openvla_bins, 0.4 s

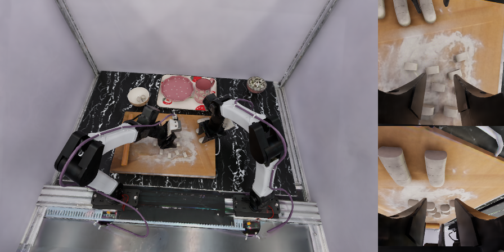R 69 54 970, -15 55 82, 35 81 -48, 45. L -66 72 940, 80 26 54, 9 83 -54, 45. Camera 934, 2 -51 -86

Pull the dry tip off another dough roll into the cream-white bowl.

133 127 136 128 128 128 131 170 130 130 127 117 110 131
